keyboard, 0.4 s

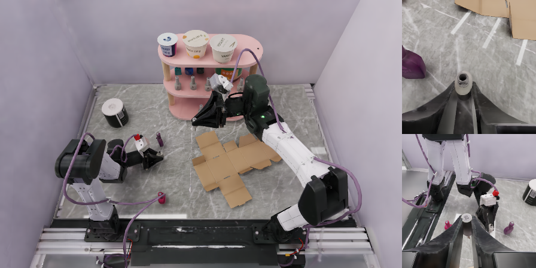R -20 601 441, -99 1 -17, -17 2 99, 13. L -180 932 494, 88 21 42, 45 -9 -89, 19. Camera 966, 0 84 54, 100 0 0

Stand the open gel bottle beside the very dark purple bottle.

R> x13 L> f13 x19
